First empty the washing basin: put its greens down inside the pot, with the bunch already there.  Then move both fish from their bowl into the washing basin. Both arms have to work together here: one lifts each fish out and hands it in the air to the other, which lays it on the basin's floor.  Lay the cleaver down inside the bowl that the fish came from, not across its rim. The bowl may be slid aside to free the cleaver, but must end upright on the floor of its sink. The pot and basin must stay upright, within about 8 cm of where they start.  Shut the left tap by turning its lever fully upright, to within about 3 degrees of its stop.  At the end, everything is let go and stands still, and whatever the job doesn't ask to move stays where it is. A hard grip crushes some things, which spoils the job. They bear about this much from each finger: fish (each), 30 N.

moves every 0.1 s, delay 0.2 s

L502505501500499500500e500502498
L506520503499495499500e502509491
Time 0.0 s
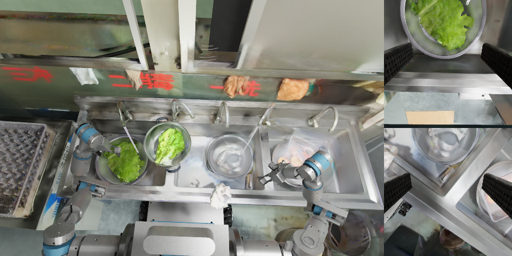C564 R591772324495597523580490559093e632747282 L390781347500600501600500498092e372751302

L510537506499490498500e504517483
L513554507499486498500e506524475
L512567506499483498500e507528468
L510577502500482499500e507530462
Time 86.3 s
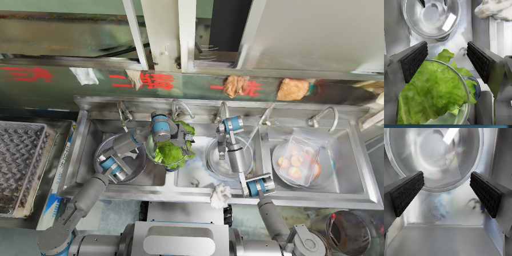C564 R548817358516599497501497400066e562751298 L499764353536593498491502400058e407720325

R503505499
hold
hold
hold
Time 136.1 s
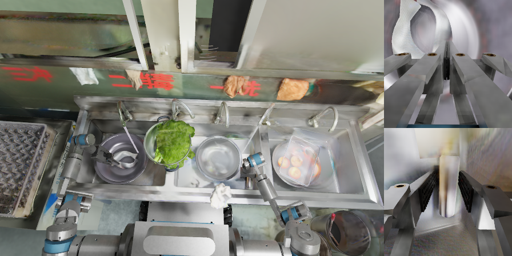C564 R595868336527596498596472491026e606770270 L378854355533594492499492400000e355756285

R500500500500500500475
R500500499500500500475
R500496500
R500492500
R499489500500502500490
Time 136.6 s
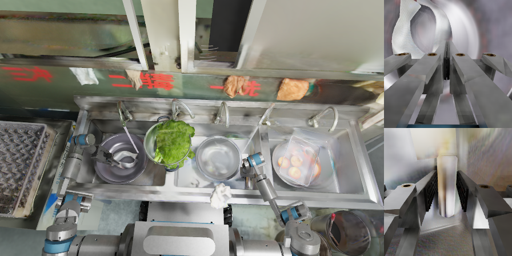C564 R595867335527596498596472491026e606770270 L378854355533594492499492400000e355756285

R498487500500503500490
R497486500500504500490
R497486500500504500490
R497488501500503500490
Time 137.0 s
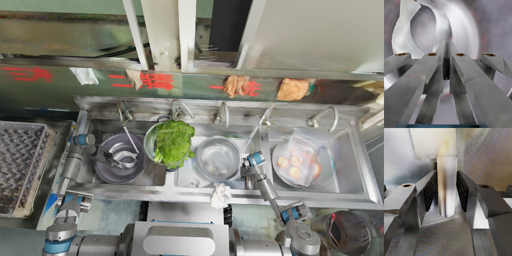C564 R594863335528596496595472487026e606770270 L378854355533594492499492400000e355756285

R499488501
R499487500
R500486500
R500485500
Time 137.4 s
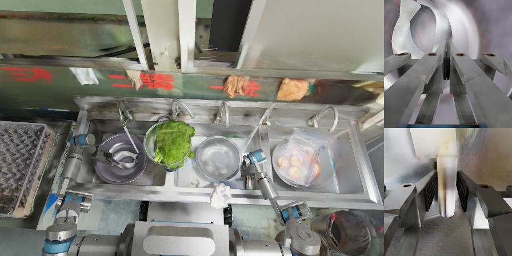C564 R593857335527596496595472485026e606769272 L378854355533594492499492400000e355756285

R500485500
R500486501
R501486501
R500486500
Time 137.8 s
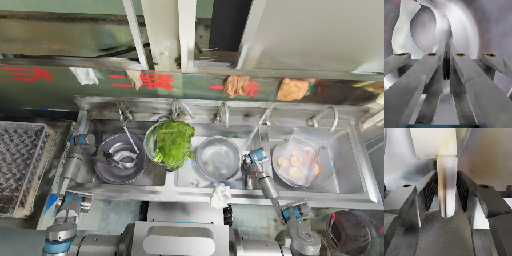C564 R593851335527596496595472485026e607768273 L378854355533594492499492400000e355756285

R500486500
R500485500
R501491500
R501492500
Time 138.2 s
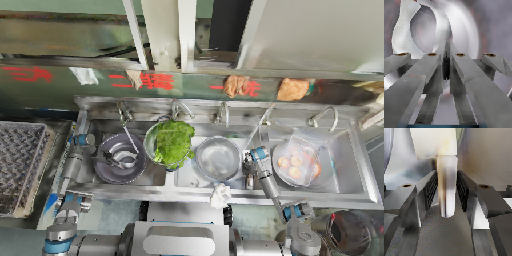C564 R593845335527596496595472485026e608768274 L378854355533594492499492400000e355756285

R500488500
R500486501
R500486501
R500485500
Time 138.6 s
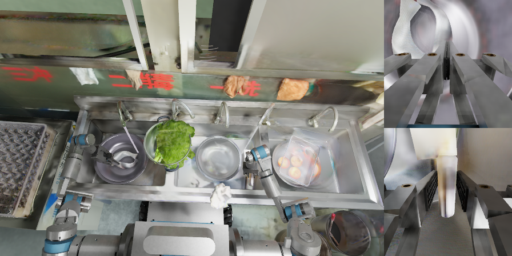C564 R593841335527596496595472485026e609767275 L378854355533594492499492400000e355756285

R500491500
R500498500
hold
hold
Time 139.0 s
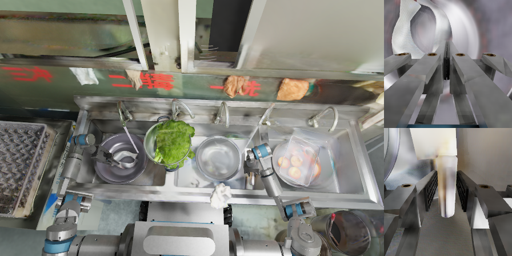C564 R593837335527596496595472485026e608766277 L378854355533594492499492400000e355756285

hold
R488503506500496500490e492500505
R457508520499485502490e473499517
R423511534499473502490e453496529
R409508540501469501490e443491532
R416503537502470499490e446488528
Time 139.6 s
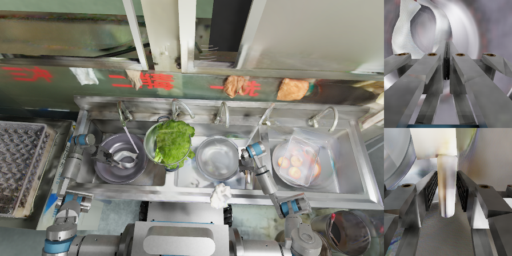C564 R577840343527596500596473505026e599765282 L378854355533594492499492400000e355756285

R444499524502480498490e463490518
R477498510501492499490e485495507
R495499502
hold
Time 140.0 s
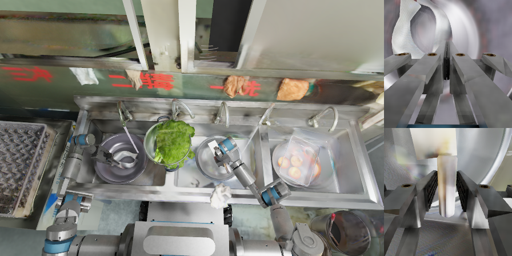C564 R553841354526596510590472534026e584762291 L378854355533594492499492400000e355756285

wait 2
R500506500
R500512500
R500514501
R500514500
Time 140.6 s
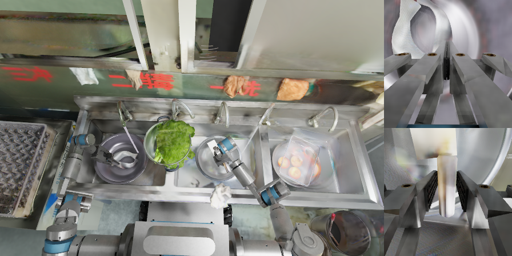C564 R553843354526596510590472534026e583762291 L378854355533594492499492400000e355756285

R500510500
R499510500
R499512501
R500514500
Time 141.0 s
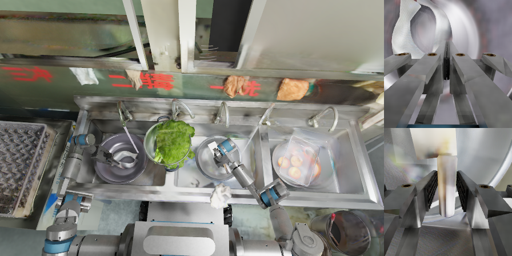C564 R554848354527596510590472533026e583763289 L378854355533594492499492400000e355756285

R500514500
R500510500
R499508500
R499509500
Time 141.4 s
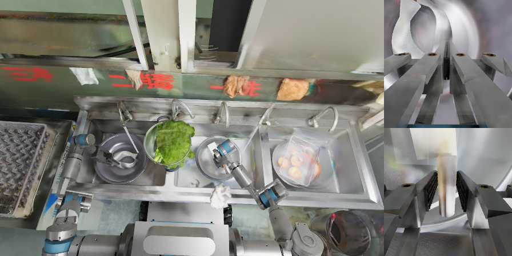C564 R554854354527596509590472534026e582764289 L378854355533594492499492400000e355756285

R499509500
R500508500
R500506500
R500504500
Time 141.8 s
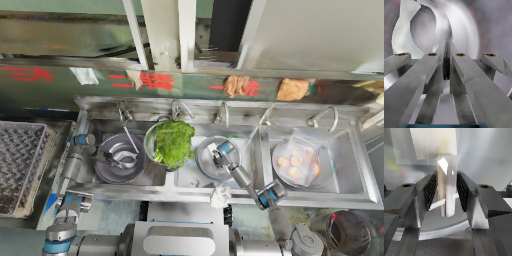C564 R554857354527596510590472533026e581764288 L378854355533594492499492400000e355756285

R499502500500500500530
R499501500500500500530
R500500500500500500526
R500500500500500500508
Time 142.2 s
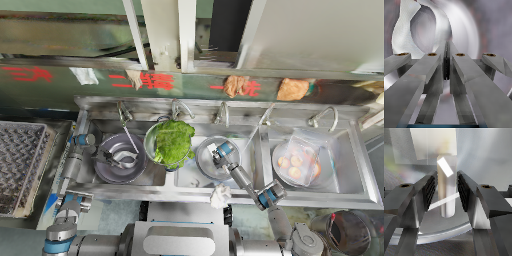C564 R554858354527596510590472533047e581764288 L378854355533594492499492400000e355756285

hold
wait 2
R498494499
R496488499
R496486499
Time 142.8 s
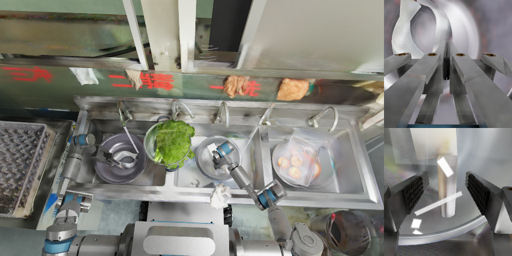C564 R554857354527596510590472534053e581764288 L378854355533594492499492400000e355756285

R497486499
R497487498
R498492499
R499492500500500500540
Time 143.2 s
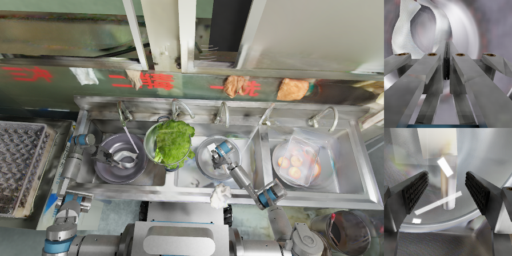C564 R552852353526596510590472534053e581764289 L378854355533594492499492400000e355756285

R500488500500500500540
R500486500500500500528
R501490500500500500509
R500496500
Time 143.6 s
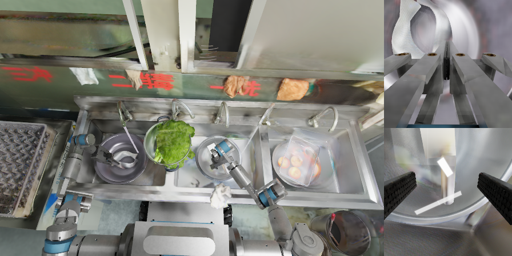C564 R551847353527596510590472534091e581763289 L378854355533594492499492400000e355756285

hold
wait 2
R498494499500501501500e500499501
R493477495499504502500e499496505
R488455490498507504500e497492510
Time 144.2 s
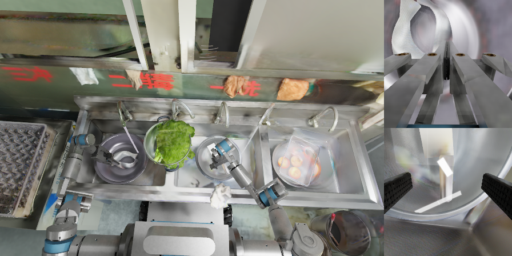C564 R551845353526596510590472534092e581762291 L378854355533594492499492400000e355756285

R486438485498509505500e497489513
R490431480497509505500e496487515
R495430477497508504500e496487515
R499437476498507503500e496487513
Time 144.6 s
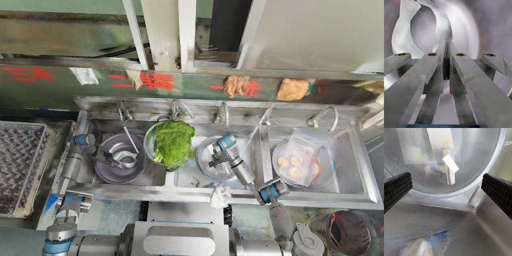C564 R546822347521598504595479523092e581759295 L378854355533594492499492400000e355756285

R502450479499505502500e497490510
R503470486499503501500e498493506
R501489495e499497503
hold
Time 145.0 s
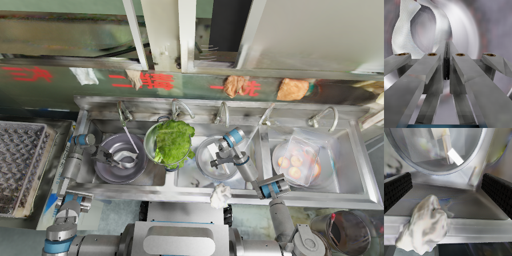C564 R547801339518598500597482515092e580755299 L378854355533594492499492400000e355756285

hold
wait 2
L507496508502497498500e503502499
L525485530507488492500e508507495
L540468555513477484500e515514490
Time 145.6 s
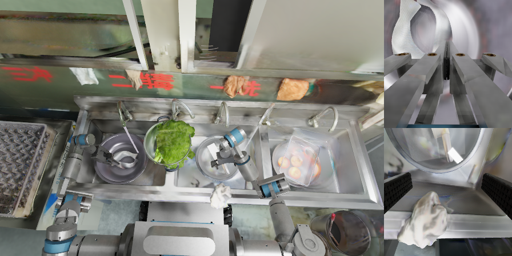C564 R547800338518598500597483515092e580754299 L378853356534594494501493400000e357758284

L541450572516469478500e522519485
L527435576517464475500e526520482
L505427568516463474500e526519480
L486429554514466476500e526517481
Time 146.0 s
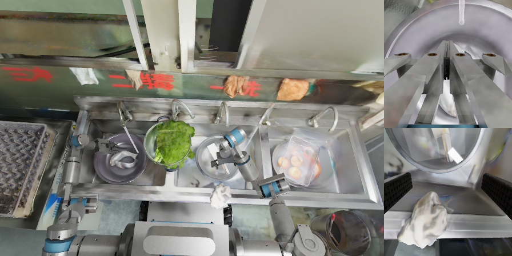C564 R547800338518598500597483515092e580754299 L394832384555577533544507410000e363763279

L476443536510473481500e522513485
L480466518506483488500e514507490
L492487506503494495500e505503495
L499498501
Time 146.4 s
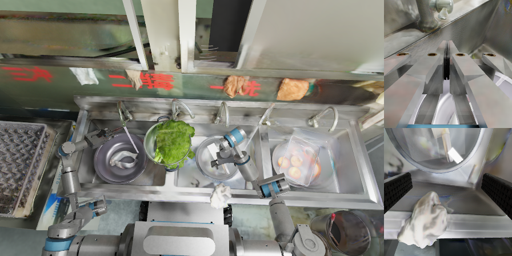C564 R547800338518598500597483515092e580754299 L386808401554554565577501436000e371769273

hold
hold
hold
L503504503
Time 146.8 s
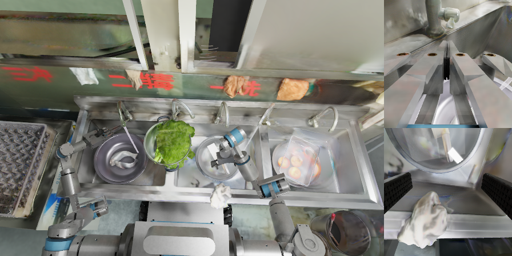C564 R547800338518598500597483515092e580754299 L387807401554552566577501436000e372769273

L505508507
L505510509
L505507507
L507501507
L509496508
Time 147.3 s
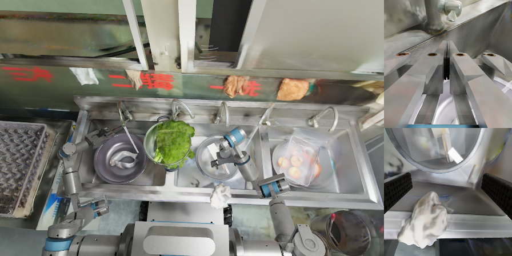C564 R547800338518598500597483515092e580754299 L388812403554553566577500436000e373769274

L510494509
L507496507
L502493502
L500488499
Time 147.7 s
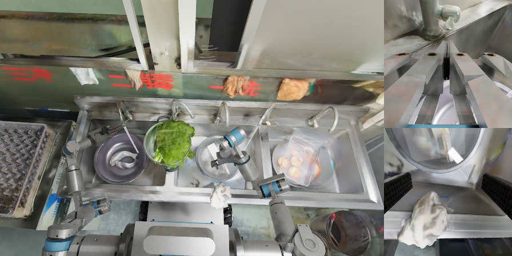C564 R547800338518598500597483515092e580754299 L392810406554553565577500436000e375769276

L500489498
L501490500
L502488501
L502491501
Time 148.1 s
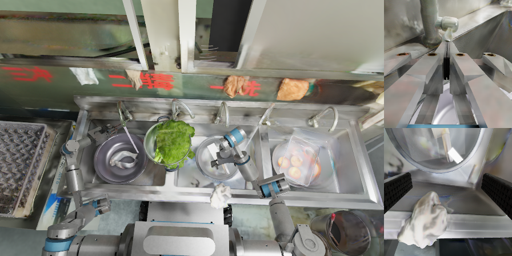C564 R547800338518598500597483515092e580754299 L392806406554553565577500436000e375769276

L504491503
L505490504
L504492503
L506493505
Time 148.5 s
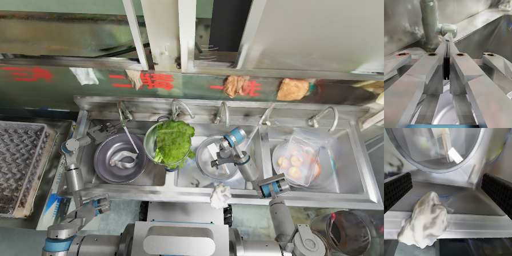C564 R547800338518598500597483515092e580754299 L393802407554553565577500436000e375768277

L508492507
L506494505
L504497503
L503498503
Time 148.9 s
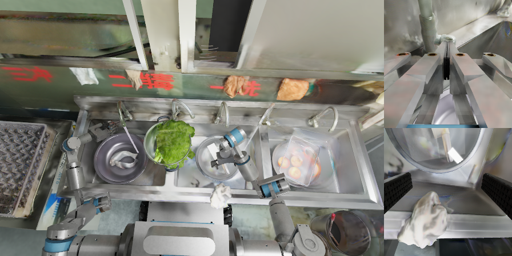C564 R547800338518598500597483515092e580754299 L396800408554553565577500436000e376768279

L503498503
L503498503
L503499503
L502499502
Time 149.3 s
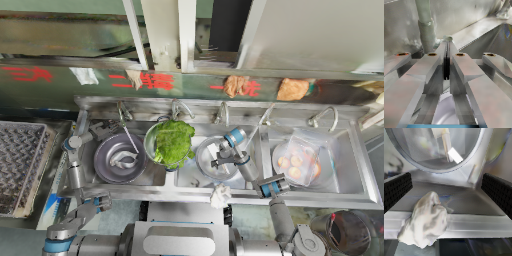C564 R547800338518598500597483515092e580754299 L397799410554553565577500436000e376767280

L502499502
L502499502
L502498502
hold
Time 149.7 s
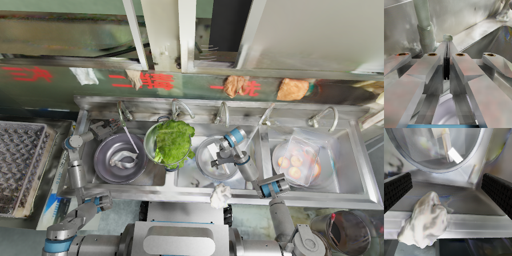C564 R547800338518598500597483515092e580754299 L398798410554553566577501436000e377767280

L501500501
L501500502
L502500502
L502500502
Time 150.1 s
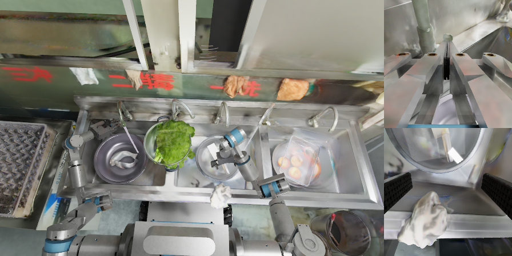C564 R547800338518598500597483515092e580754299 L399798411554553566577500436000e377767281

hold
L501500501
L502499501
L502499502
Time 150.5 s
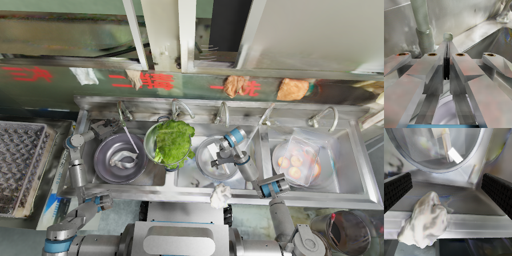C564 R547800338518598500597483515092e580754299 L399798412554553566577501436000e377767281

L502500502
hold
hold
hold
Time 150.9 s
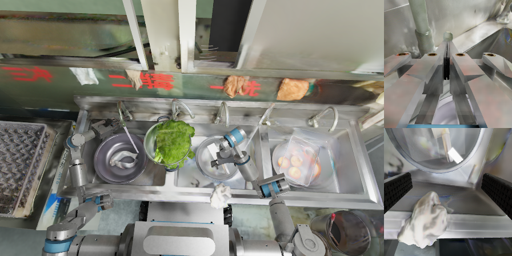C564 R547800338518598500597483515092e580754299 L400798412554553566577501436000e378767282

hold
L501500501
L501500502
L501500501
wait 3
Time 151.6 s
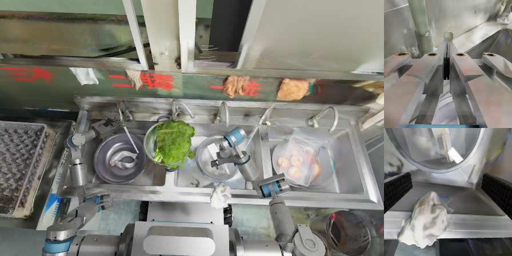C564 R547800338518598500597483515092e580754299 L400798413554553565577500436000e378767282

hold
L501500501
L502500502
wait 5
L501499501
L502499502
L502500502
L502500502
L501499502
L501500502
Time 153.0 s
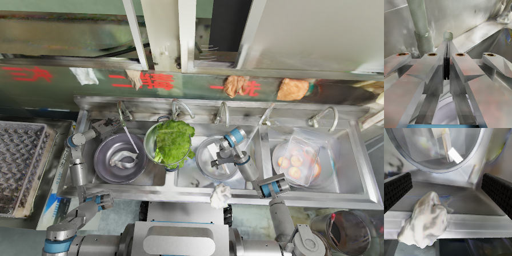C564 R547800338518598500597483515092e580754299 L400798413554553565577501436000e378767282

L501500502
L501500502
L501500502
L501500502
L501500502
L501500502
L501500502
L501500502
L501500502
L501500502
L498497498
L495493494
L494492492
L493493491
L495496494
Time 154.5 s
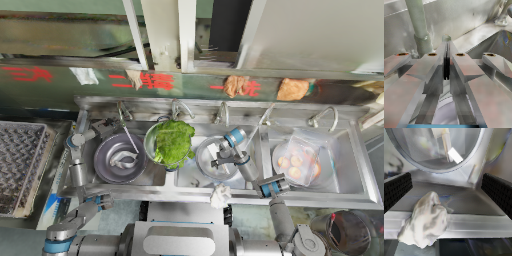C564 R547800338518598500597483515092e580754299 L400794412554552566577501436000e378767282

L494495495500500500540
L492492495500500500540
L490491494500500500540
L491491494500500500540
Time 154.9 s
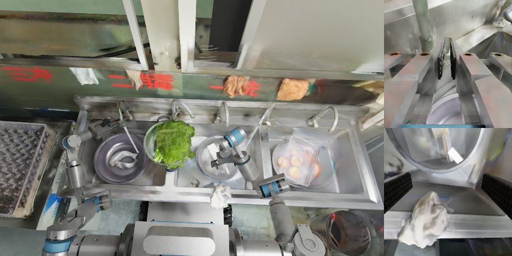C564 R547800338518598500597483515092e580754299 L397792409554552566577501436027e376767281

L491492494500500500540
L491492494500500500540
L491491494500500500526
L491491495500500500513
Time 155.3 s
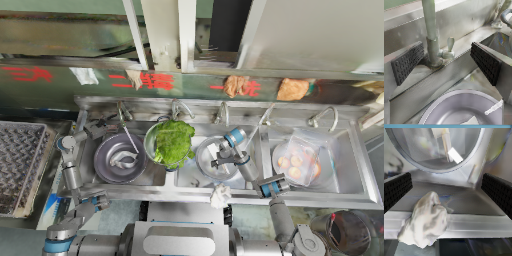C564 R547800338518598500597483515092e580754299 L393788407554552566577501436081e374766280

L495495497
L498499499
hold
hold
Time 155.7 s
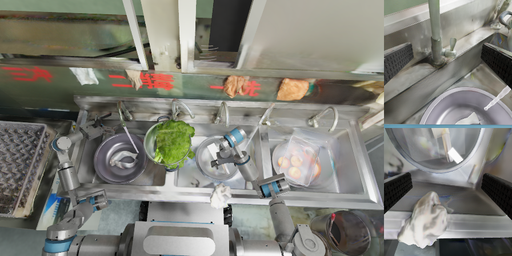C564 R547800338518598500597483515092e580754299 L391786405554552566577501436092e372766280

hold
hold
hold
hold
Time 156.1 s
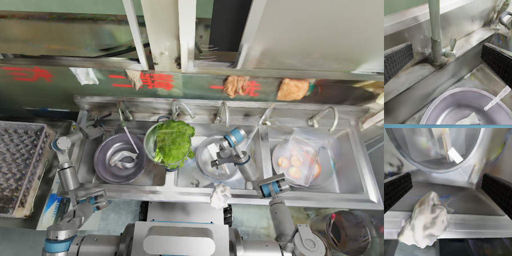C564 R547800338518598500597483515092e580754299 L391786405554552566577501436092e372766280

hold
hold
hold
hold
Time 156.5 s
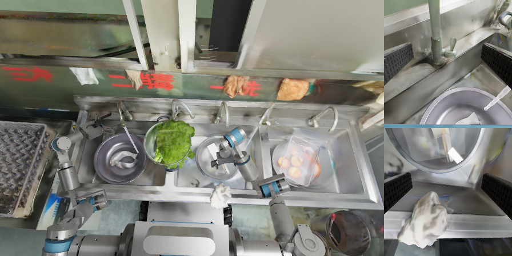C564 R547800338518598500597483515092e580754299 L391786405554552566577501436092e372766280

hold
hold
hold
hold
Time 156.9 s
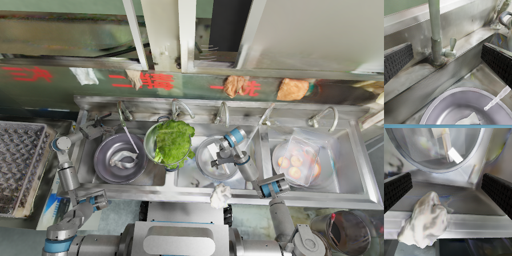C564 R547800338518598500597483515092e580754299 L391786405554552566577501436092e372766280

done
